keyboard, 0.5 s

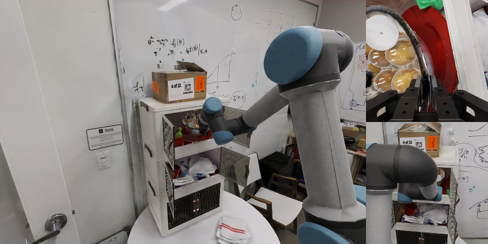R 96 343 932, -9 65 76, 12 76 -64, 9. Camera 1008, -1 30 95, 100 2 0

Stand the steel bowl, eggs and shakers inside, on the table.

> d34 s89 x9
